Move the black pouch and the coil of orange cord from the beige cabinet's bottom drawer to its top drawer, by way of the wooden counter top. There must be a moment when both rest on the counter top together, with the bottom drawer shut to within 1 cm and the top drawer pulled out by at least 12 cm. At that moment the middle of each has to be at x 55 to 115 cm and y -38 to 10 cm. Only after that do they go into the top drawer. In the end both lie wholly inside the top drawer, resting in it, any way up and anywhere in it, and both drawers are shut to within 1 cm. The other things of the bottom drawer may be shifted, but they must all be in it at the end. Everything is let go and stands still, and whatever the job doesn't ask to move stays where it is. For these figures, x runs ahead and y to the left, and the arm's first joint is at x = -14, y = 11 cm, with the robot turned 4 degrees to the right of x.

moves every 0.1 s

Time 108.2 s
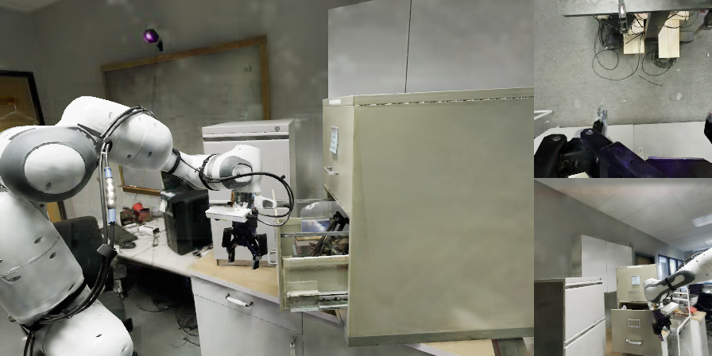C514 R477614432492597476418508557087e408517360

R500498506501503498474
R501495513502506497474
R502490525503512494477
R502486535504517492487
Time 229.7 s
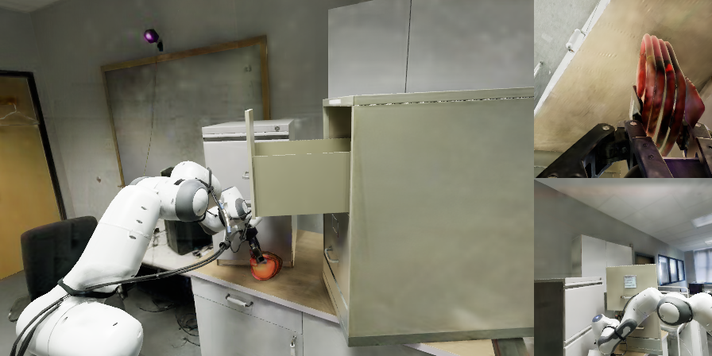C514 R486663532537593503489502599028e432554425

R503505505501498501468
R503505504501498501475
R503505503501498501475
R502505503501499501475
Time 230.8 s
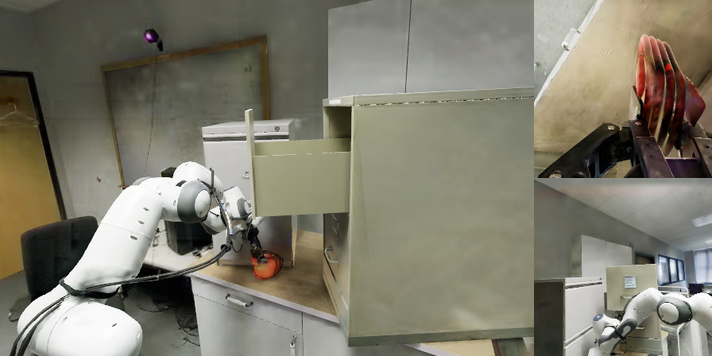C514 R487663533536593504487500599025e433554425

R469450486
R472451484
R479457481
R488467479498502498490
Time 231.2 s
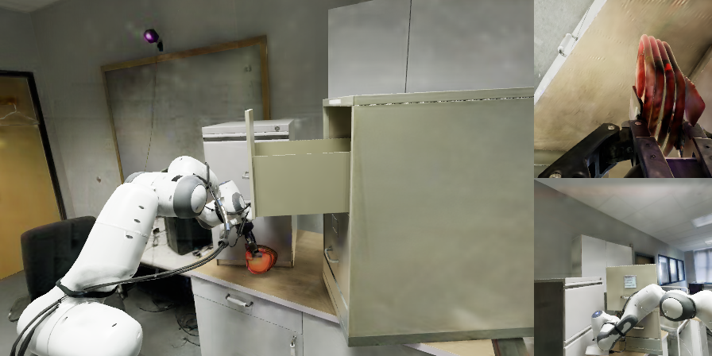C514 R481656535534594507485498599025e431551423

R493476479497502498490
R495479481497502498490
R496479482497502498490
R496478486498502498490
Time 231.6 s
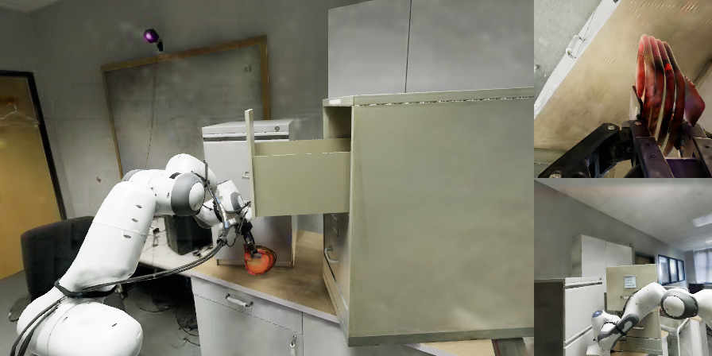C514 R480655531534594505486500599025e431548421

R498479491
R499482495
R500489499
R501497500
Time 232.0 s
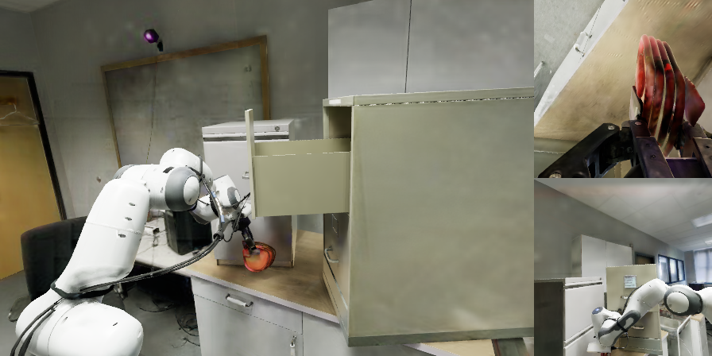C514 R480649529536593504487501599025e429545419

R501502502
R501504503
R501504504
R501503505
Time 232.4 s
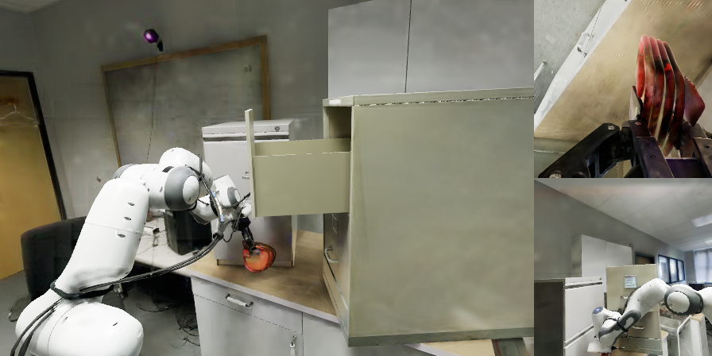C514 R480650528536593503487501599025e429544419

R501503505
R501503505
R501502505
R501502505
R501501505
R501500505
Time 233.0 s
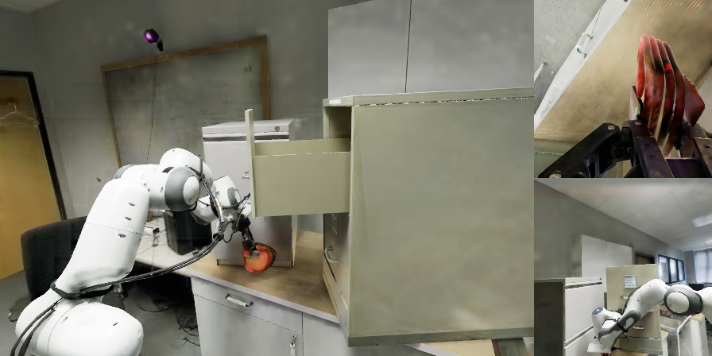C514 R480650529536593503487501599025e429545419

R501500505
R501499503
R500500502
hold
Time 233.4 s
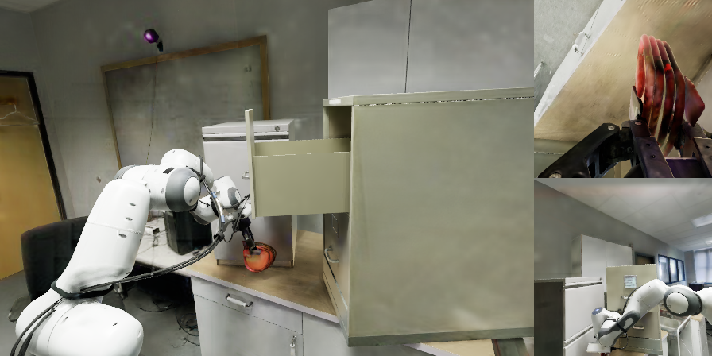C514 R480650530536593504487501599025e429545419

hold
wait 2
R493481502499497497490
R486462504498493493490
R480441504496490489490
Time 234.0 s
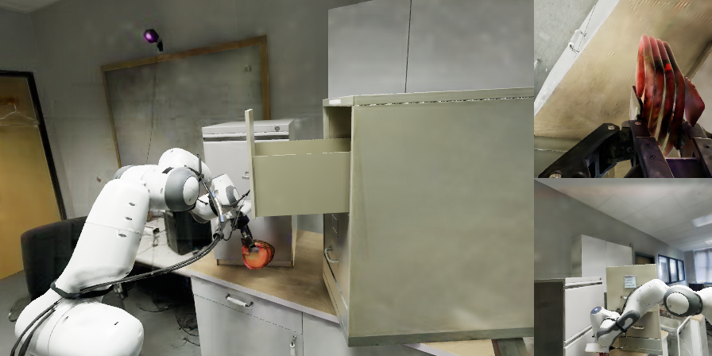C514 R478647533538592506484500599025e427544419

R477425500494488486490
R478417495493487485490
R482415492493487484490
R486416489493487484490
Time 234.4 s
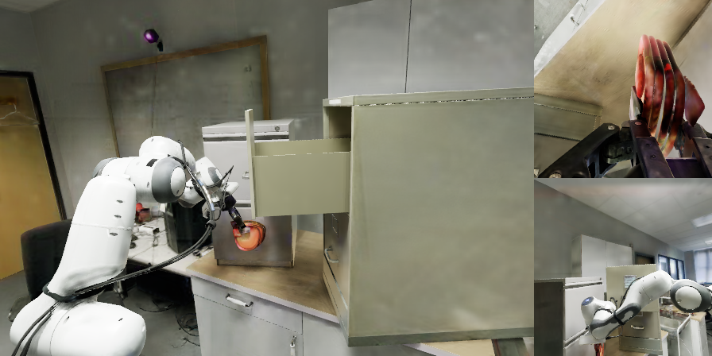C514 R469624536549587509473506596025e420538415

R488419488494487485490
R489420487494487485490
R490420487494487485490
R490420486493487485490
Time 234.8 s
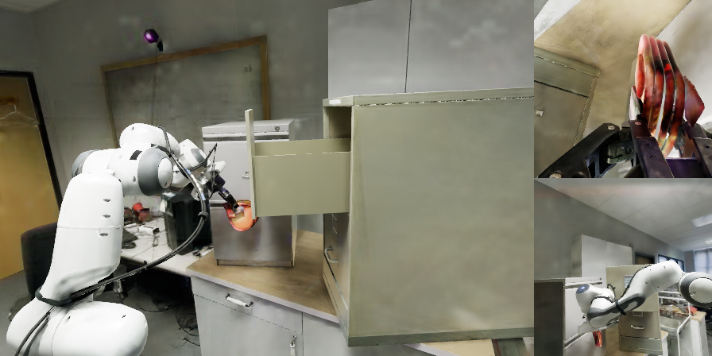C514 R463601536558580513462512592025e415532408

R490419486493487486490
R490419485494487486490
R490419485494487486490
R491420484494487487490
